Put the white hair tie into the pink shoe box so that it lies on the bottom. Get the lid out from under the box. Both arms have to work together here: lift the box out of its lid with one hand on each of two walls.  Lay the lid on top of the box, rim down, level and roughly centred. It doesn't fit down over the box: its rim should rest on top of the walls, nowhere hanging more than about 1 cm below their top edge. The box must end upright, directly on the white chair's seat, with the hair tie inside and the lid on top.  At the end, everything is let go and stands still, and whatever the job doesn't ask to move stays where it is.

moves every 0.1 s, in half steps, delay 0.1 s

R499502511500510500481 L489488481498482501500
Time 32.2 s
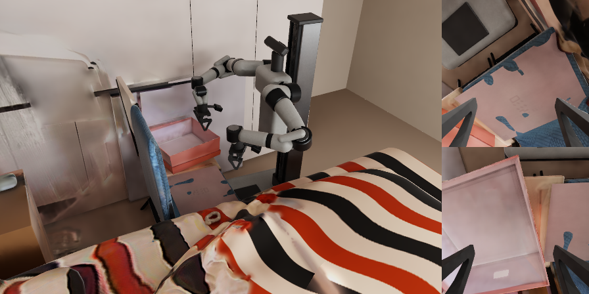C534 R479776707499600500533501406089e516718784 L524778626503600499478500402089e586715586

R500504524501520502481 L480478462498466504500
R503512543502534499490e511390530 L469462434498442504500
R508518554500544497500e499308511 L466456421501426504500e528394489
R501516568506546500500 L463456405497418505500e520372496
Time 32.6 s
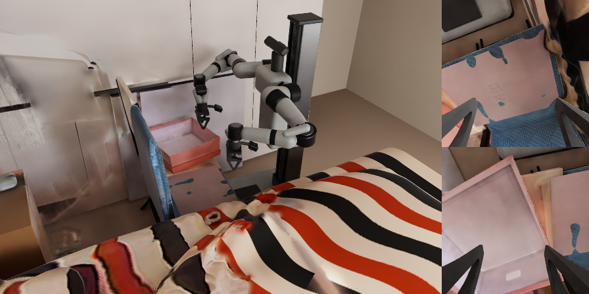C534 R479778711501600497513497401069e518706787 L517772616499600499510499400089e589708585

R490502570508546506500 L458454391491418505500
R487502562504548505500e513394478 L461466388493418504500
R504510560503548500500e515420481 L462478390494418505500
R503512564503548500500 L463486384492420507500
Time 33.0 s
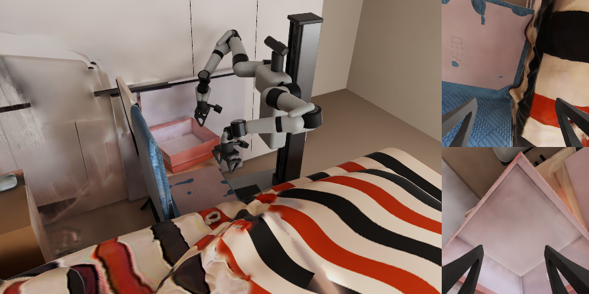C534 R478780723499600499478498402069e519679785 L508763595495600493564498423089e592690585

R502510557500548500500 L463492381491422505500
R494504553500548503500 L466504381491424502500
R496508556501548502500 L462512390493426504500
R495508558501548502500 L464520388491428505500e462582499
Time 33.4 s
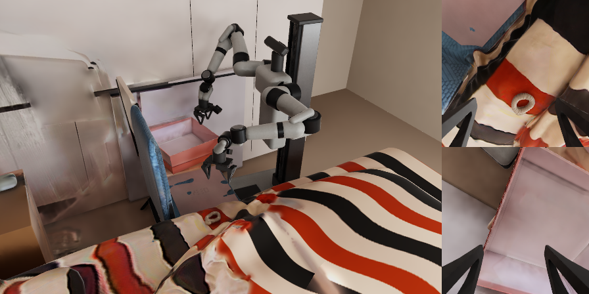C534 R479784733500600498446498416069e522671783 L501762570499599484595496471089e590697584

R492508560501550502500e522492504 L459518389491430508500e444558506
R492506549501540502500e521498509 L462504411491446505500
R488500532500528503500 L463492434492458507500
R489494509498512504500 L479500476497482503500e471502504
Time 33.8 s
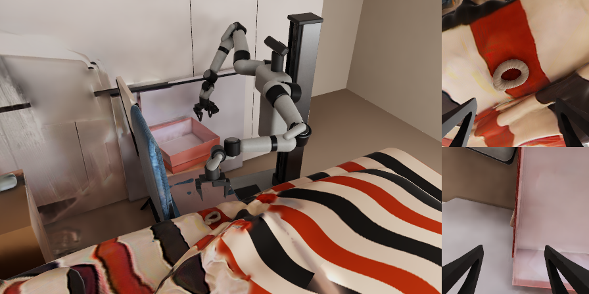C534 R479786744501600499422500437069e525669783 L495765548505598479599499516089e582710585

R497498508 L495506497e490488501
R497498505
R497498505 L496492493
R497498505 L496496495
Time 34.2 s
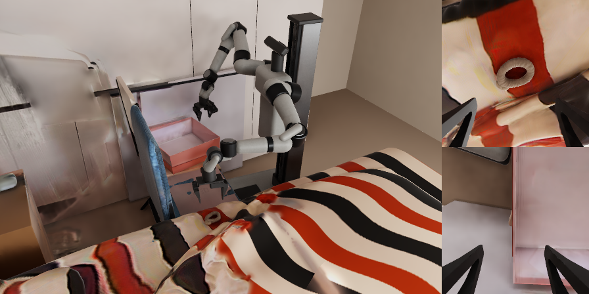C534 R479786744500600498420499439069e526669783 L494766547507597479598498521089e579710585

R497498505
R497498503
hold
hold
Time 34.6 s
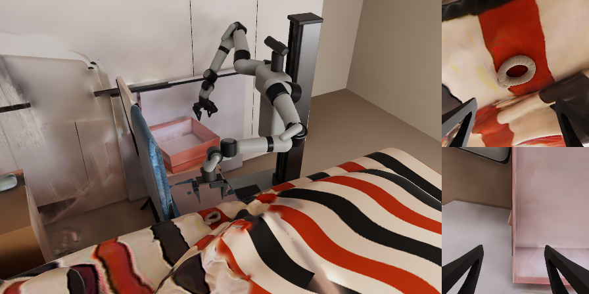C534 R479786745499600498420498440069e526670783 L494765546506597478598499521089e579710585

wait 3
R500520500 L503522497
R500542500 L505542493
R502576499 L511578488499500498500
R503598495 L515610490e492526507
R505588493 L513594499e491518505
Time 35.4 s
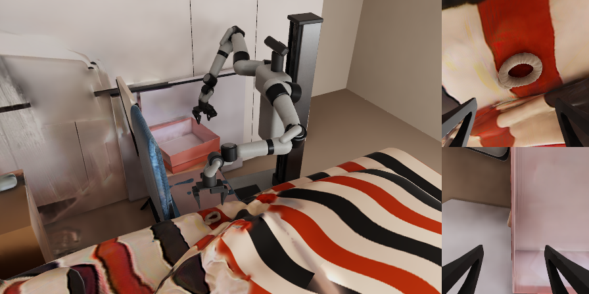C534 R477795746498600500420498440069e523677785 L494773543505597477598501522089e578712585

R508568491 L506550498
R503540492 L491510492
R497524497 L495506494
R500512497 L498512501
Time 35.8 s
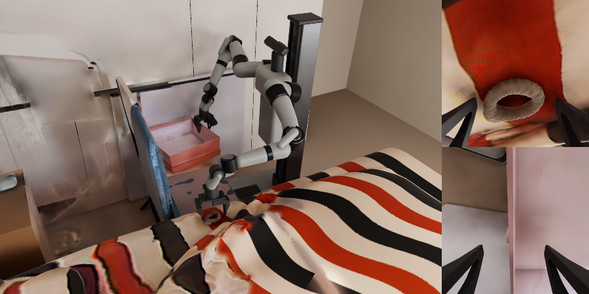C534 R478807745499600498420498440069e521689787 L496785542506597478598499522089e577715586

R500506500 L500512500
L500508500e497492500
L501506502e499490498
hold
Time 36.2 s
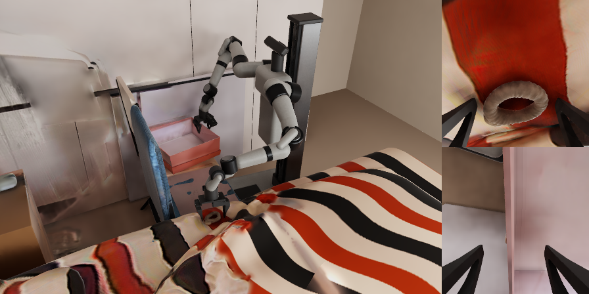C534 R478807745499600498420498440069e520690787 L496786542506597477598499522089e576715587

hold
L501504504
L501506504
L501504504
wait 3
R502500499500500500460 L501500502498500501460
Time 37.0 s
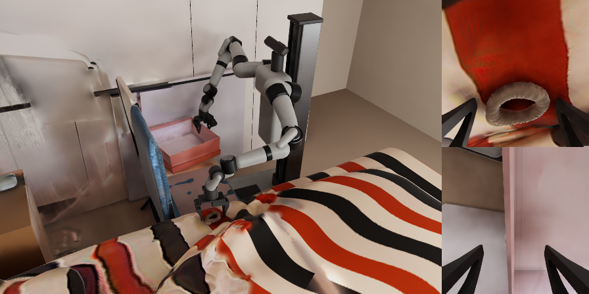C534 R478808745499600498420498440069e520690787 L495786542506597477598499521089e576715586

R501500502500500500460 L503500500498500501460
R500500500500500500460 L502502499498500501460
R500500500500500500466 L503502500500500500465
R500500500500500500482 L503502500500498500465
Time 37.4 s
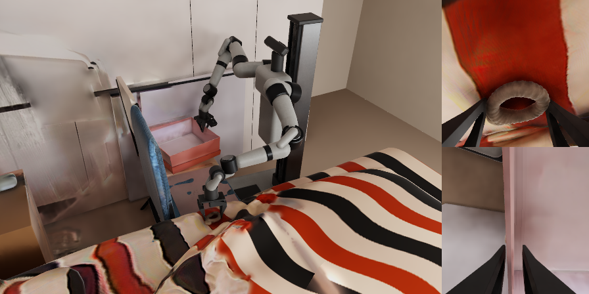C534 R478808745499600498420498440011e520690787 L495786542505597477598500521066e576715586

L503502500500500500465
hold
R503500495500502500500 L504476507
R511500491500506500498 L506450513
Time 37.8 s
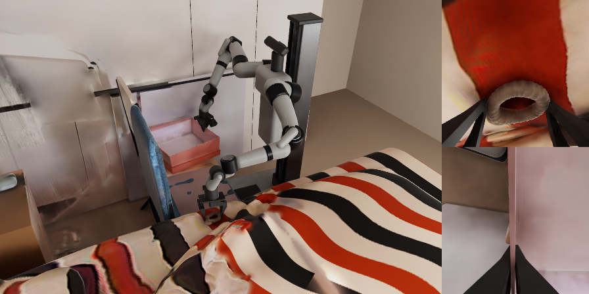C534 R478808745499600499420498440003e520691787 L496785542505597477598500521066e577713586

R518500484500510500498 L508414533
R524500476500514500498 L508390552498502501490
R532500470500518500498 L499410584500510503490
R537500463499520498498 L496442605500512503490
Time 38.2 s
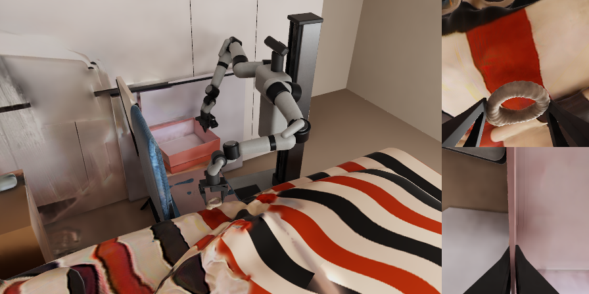C534 R481808742498600500416499446003e521691787 L496771553503598478598501519066e583704585

R540500460499520498498 L496478626503516500490
R542500460499518498498 L491490633504516502490
R539500463497516500498 L486490627503516503490e491490502
R535500467496514498498 L483492626503516503490e483498504
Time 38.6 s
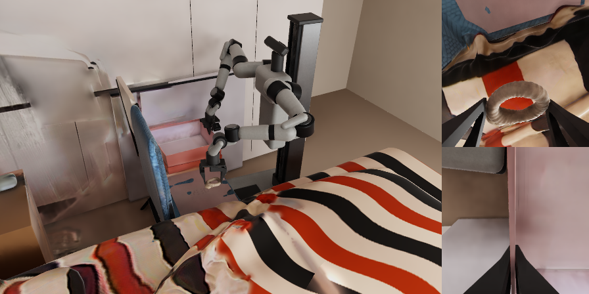C534 R487807736498600501410498457003e521695788 L496767579500598481600501508066e585699585

R526500475497512497498 L472486623502518506490
R521500479497508497498 L463484628502520509490
R511498485 L463496631504520507490
R506498489 L463504634505522506490e440536513
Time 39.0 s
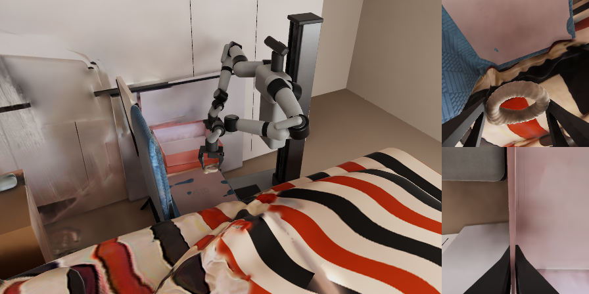C534 R491808733498600500407498464003e521698788 L492767604496599484600503496066e580703586

R506500492 L454504630505522506490e429528519
R506500492e498490489 L439494622504522510490
R506500492e497488487 L431496616505522512490
R499496490 L442510625507524508490
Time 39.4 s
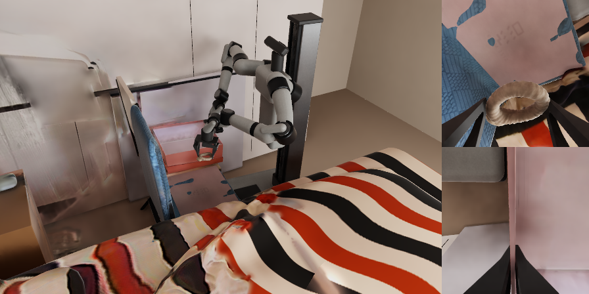C534 R492808732498600500407498464003e522697787 L484770630490599489598507481066e566711590

R496496493 L439514622505526506490e410520546
R496500495 L434514622505526506490e407506552
L422506618506528510490
L424508622506528510490
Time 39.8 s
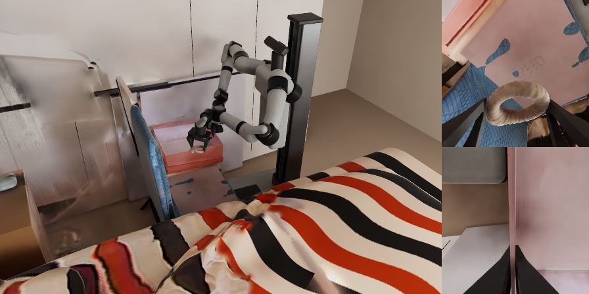C534 R492807732499600500406499465003e521697787 L473775654487599496593510466066e550718599

R496500498 L432520623507528508490
Re494490490 L432522623508528509490e425514579
Re494488490 L434532622507526508490e432512583
R493496495 L437536619505526506490
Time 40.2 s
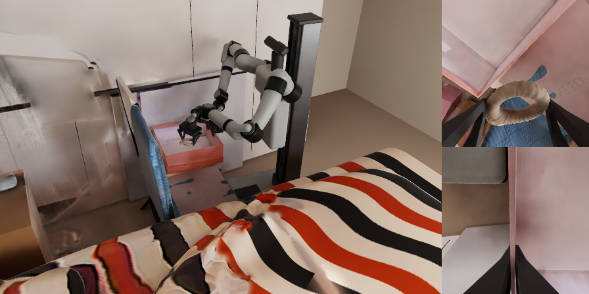C534 R492808732499600500407499464003e521696786 L460781677483598503585516450066e536724613

R493498498 L441550615507524508490
L450570604508520506490
R496500498 L468600576504512502490
R496500498 L482614555501506502490
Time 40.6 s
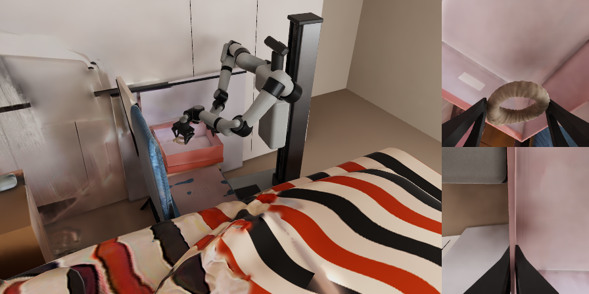C534 R492808732499600500407499464003e521695785 L449794697480598510576522439066e527728632

L492608539
L498594534
Re494490490 L495564528
Re492488488 L493542525
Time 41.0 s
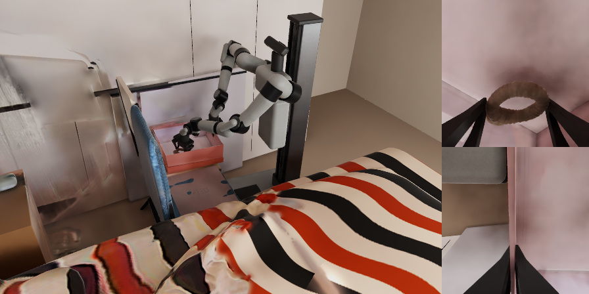C534 R492808732499600500407499464003e520695785 L448817702481598509576521438066e525734646

R497498497 L490522516
R494498500 L492514509
L497504508
hold
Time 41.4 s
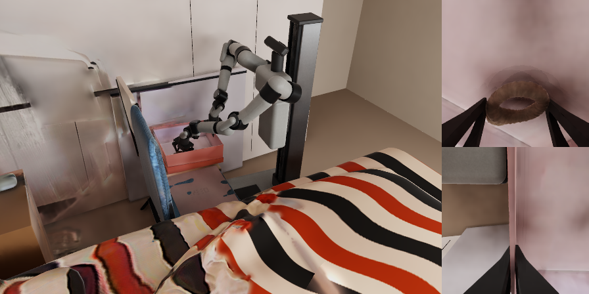C534 R492808732499600500407499464003e520694784 L447822705480598510575521438066e524734652

L497496500
L497496500
L497498497
hold
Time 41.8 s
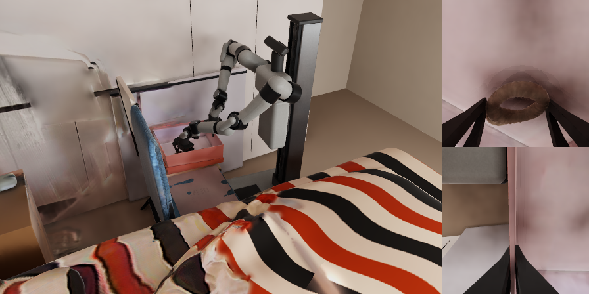C534 R492808731499600500407499464003e520694784 L447823705481598510576521438066e524734653

hold
L499498498500500500515
L499498498500500500515
L499470496500500500514
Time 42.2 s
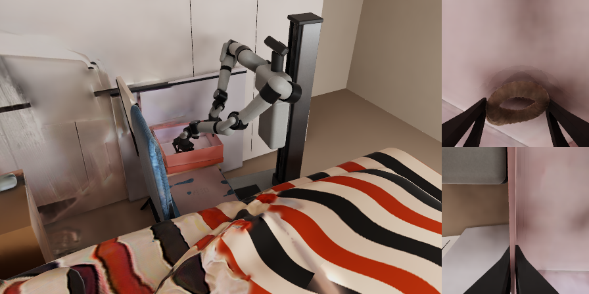C534 R492808731499600500407499464003e520694784 L447822705481598510575521438071e524734652

L501442492
L501408480
L504398465
L512394455496504498500
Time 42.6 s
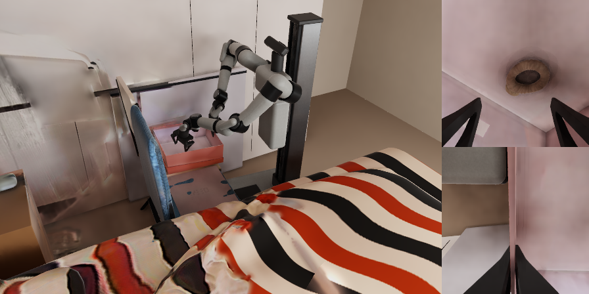C534 R492808731499600500407499464003e520694784 L447807706480597513574524437079e525732643

L519394452495508497500
L540422433488524489500
L555446417483540486500
L565480407480548483500
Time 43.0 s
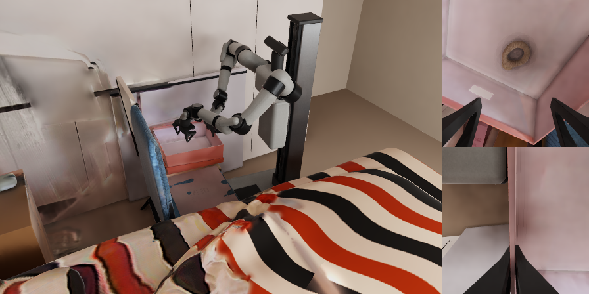C534 R492808731499600500407499464003e520694784 L453788697485598510565518426079e526724629

L566498408481550482500
L553544433484538485500
L536582453489526491500
L523594477495512494500
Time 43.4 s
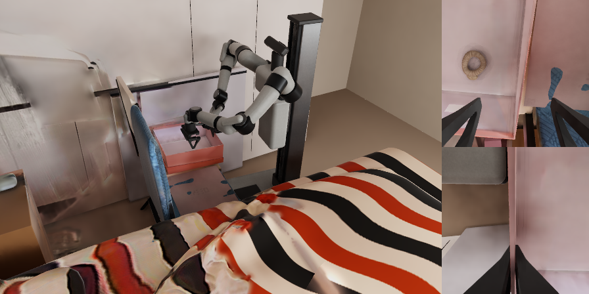C534 R492808731499600500407499464003e520694784 L464791681497600501541502409079e529719620

L517582498500504494500
L505550509
L504532510
L502516506
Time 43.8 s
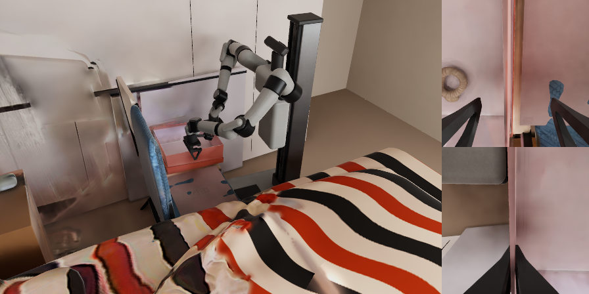C534 R492808731499600500407499464003e520694784 L466805679499600500538500407079e529723623

L505510503
L504506502
L504506502
L504506502
L504506502
L504504502
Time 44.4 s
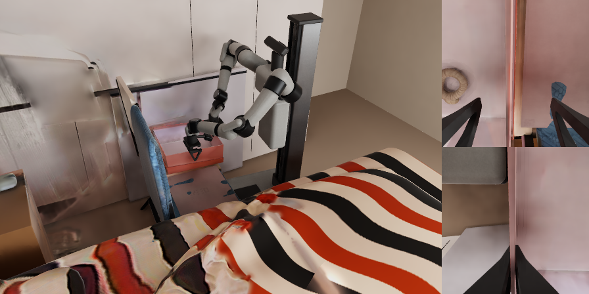C534 R492808731499600500407499464003e520694784 L466806679499600500538500407079e529724624

hold
hold
hold
L500500503500500500460
L500500506500500500460
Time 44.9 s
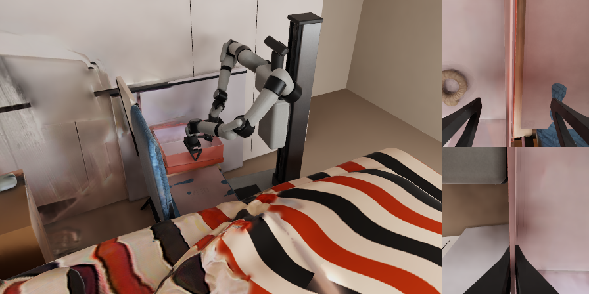C534 R492808731499600500407499464003e520694784 L466806679500600500537500407072e529724624

L498500507500498500460
L498502504500498500460
L497502500498498501472
L497502497497498500489
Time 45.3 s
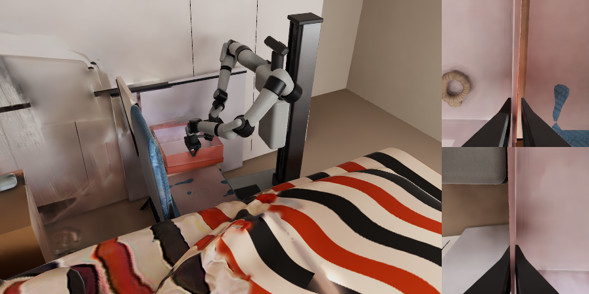C534 R492808731499600500407499464003e520694784 L466806681500600501537501407008e528724624

L498502494
L497500497
L497500497
L497502497
L497500497
R500488500 L497488497
R500476500 L497476497
R499452496500500503498 L498454494
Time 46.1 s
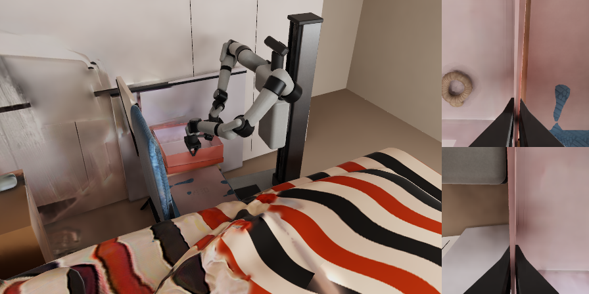C534 R493807732499600500407499464003e520693784 L466806681500600500537500407004e528724624

R495432494498500504498 L495430497
R490410495497498505498 L490408498
R487398498497498508498 L490398498
R486402505498498507498 L486402505
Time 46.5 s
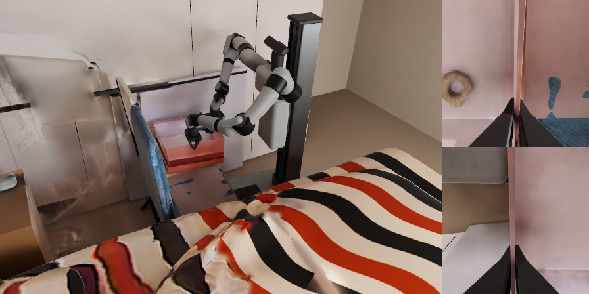C534 R494794732499600499407499464003e526683785 L467793682501600500536500407004e528719621

R487412509 L487412509
R488436511 L489436509e490446501
R488452505 L488452508e488444505
R488474505 L489472502
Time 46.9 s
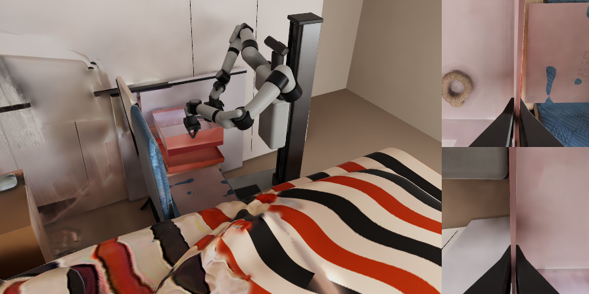C534 R493780734498600499407497464003e536671786 L466778685500600500536500407004e527711620

R492488499 L492488497
R496494498 L495496494
R496496498e510502499 L495496494
R495496497 L493496495
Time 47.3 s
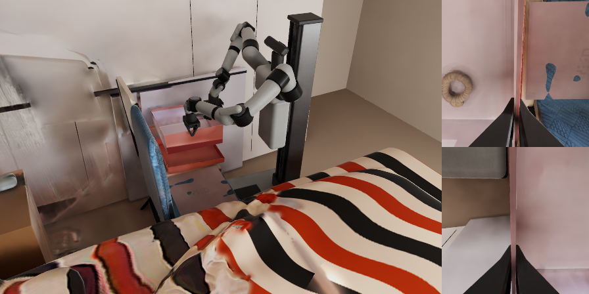C534 R492778735497600499407497464003e537670786 L466776685500600500536500407004e526708620

R489492496 L493496495
R490494498 L493494495
R499498496
R500500494
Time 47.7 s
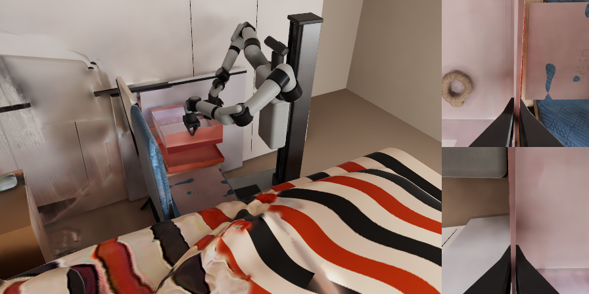C534 R492778735497600499407497464003e538670786 L466776685500600499537499407004e526707620

R499500498
hold
hold
hold
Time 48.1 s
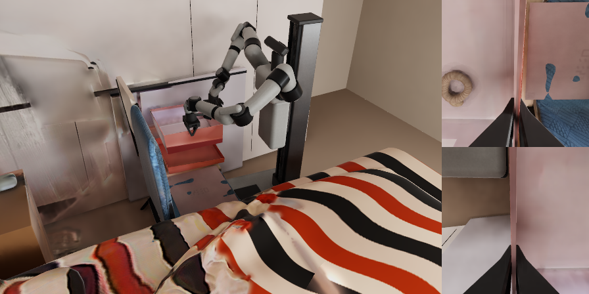C534 R492777735497600499407497464003e538670786 L466776685500600500537499407004e526707620

L498500501501500502540
L498498501501500502540
L505472496504498502540
L509446489507494502540e515452474
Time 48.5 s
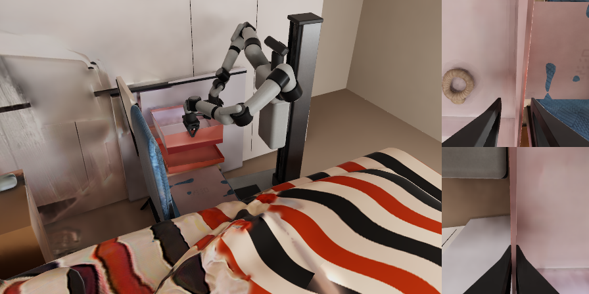C534 R492778735497600499407497464003e538670786 L465775685500600500538500408040e527706619

L531428478524478500540e542444439
L552424471537464497529
L579474463549454486512
L586516459552448481500
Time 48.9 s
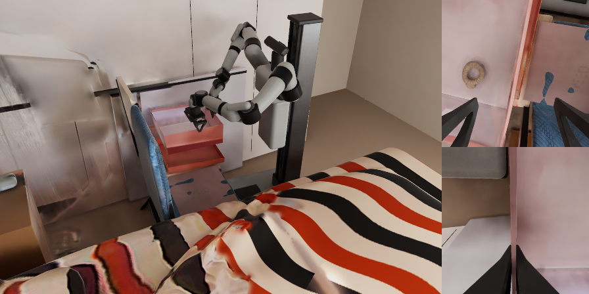C534 R492778735497600499407497464003e538670786 L472761683498598521554518418088e536699608

L594542468556446475500
L598548476557448474500
L589550486556450473500
L583552491553450470500
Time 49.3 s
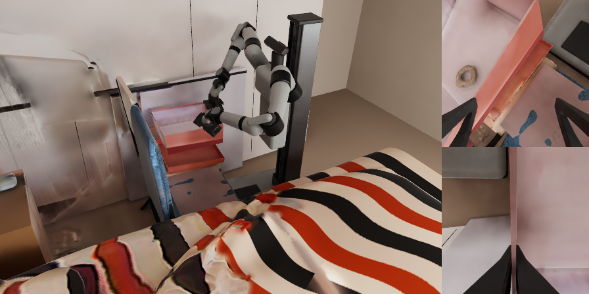C534 R492778735497600499407497464003e538670786 L488766678496582557582535455089e557704593

L572554501553450467500
L566552512555450465500
L558554518555452463500
L554554522555454463500
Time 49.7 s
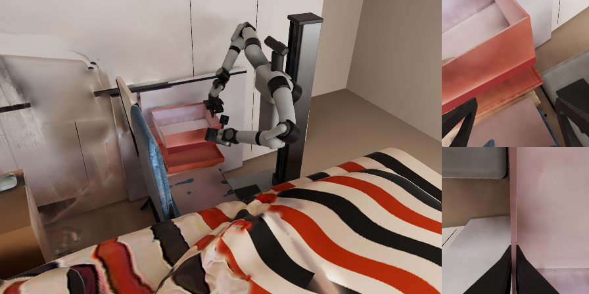C534 R492778735497600499407497464003e538670786 L500776678486558580597524499089e573711589

L547556523554452461500
L547560523554452458500e550574518
L544556526555454460500e549578523
L538556525557454461500
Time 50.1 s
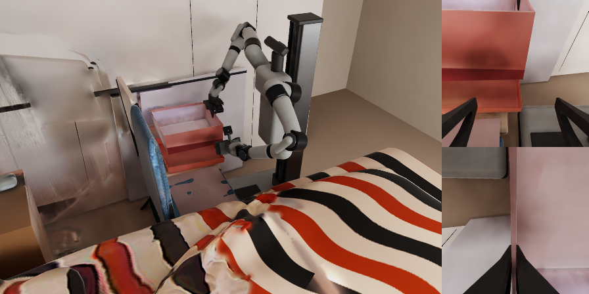C534 R492778735497600499407497464003e538670786 L508786682469531590593491535089e582724592

L532556525555454460500
L528552529557454461500
L523548530558454463500
L521552527557456461500
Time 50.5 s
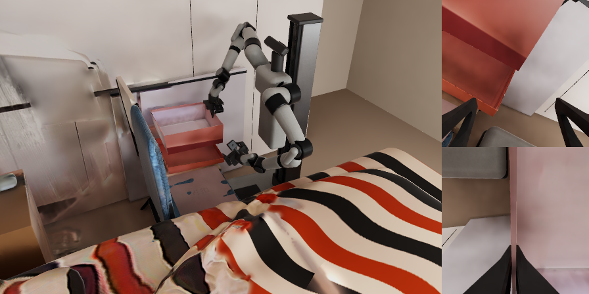C534 R492778735497600499407497464003e538670786 L514798686446510584571451551089e590738599

L518550527558458460500
L514546528559460462500
L509548529559460464500
L508548527559458464500
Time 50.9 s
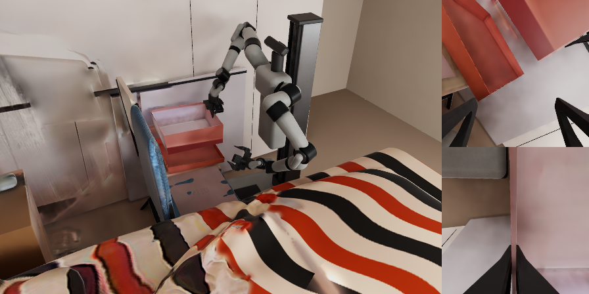C534 R492778735497600499407497464003e538670786 L517809690425499566537416541089e598751611

L502548530561458463500
L499550533558460463500
L476542534543470473500
L458530537528482483500
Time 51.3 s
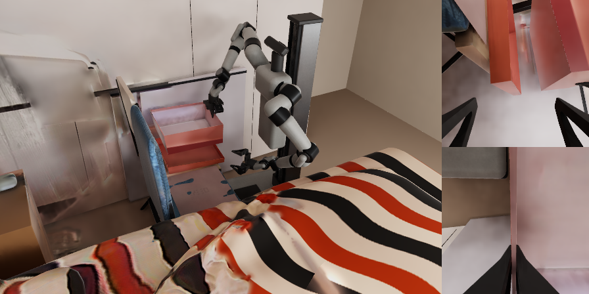C534 R492778735497600499407497464003e538670786 L517820694409500541505401510089e604760625

L450514525515490492500
L454506514504496499500
L478502508
L493504501
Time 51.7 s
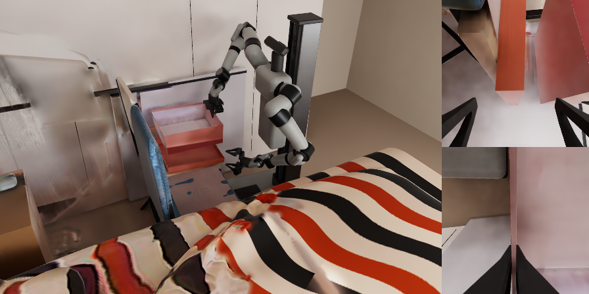C534 R492778735497600499407497464003e538670786 L509822699407499536501400500089e602765634

hold
hold
L488504505
L477506510
L462502514
